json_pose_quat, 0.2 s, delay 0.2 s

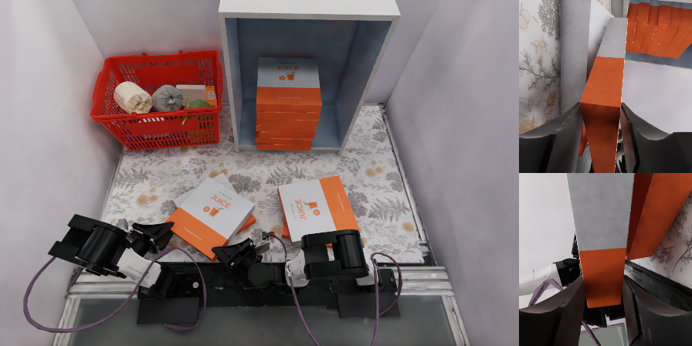R 86 150 74, 69 70 -18, -16 -9 -98, 36. L 172 315 67, 86 -47 -20, 19 -8 98, 37. Camera -168 29 962, 52 -1 -86, -3 -100 0
{"right": {"position": [0.086, 0.150, 0.074], "rotation": [0.599, -0.702, 0.308, -0.230], "gripper": 0.036}, "left": {"position": [0.172, 0.315, 0.067], "rotation": [0.547, 0.662, 0.404, 0.316], "gripper": 0.037}}

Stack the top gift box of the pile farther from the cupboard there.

{"right": {"position": [0.085, 0.145, 0.059], "rotation": [0.577, -0.721, 0.301, -0.237], "gripper": 0.000}, "left": {"position": [0.168, 0.313, 0.059], "rotation": [0.533, 0.684, 0.396, 0.304], "gripper": 0.000}}
